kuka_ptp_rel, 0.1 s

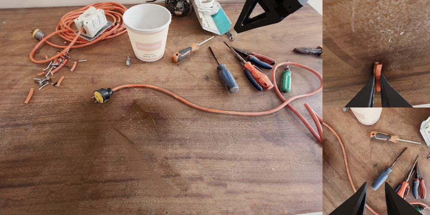R joints -104 51 92 -122 -101 -23 68, 502 -139 179, 28 32 -91, 75 -67 0, 28. L joints 72 -120 -98 112 83 -16 -64, 219 542 12, -1 -1 -100, -14 -99 1, 9. Torso joints 140. Base. Camera 219 26 340, 50 -1 -87, 0 -100 0

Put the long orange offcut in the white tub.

R: GRIP(30.4)
L: PTP_REL {A1 0.00, A2 -1.05, A3 3.58, A4 0.32, A5 2.04, A6 -0.93, A7 -2.98}
L: GRIP(0.0)
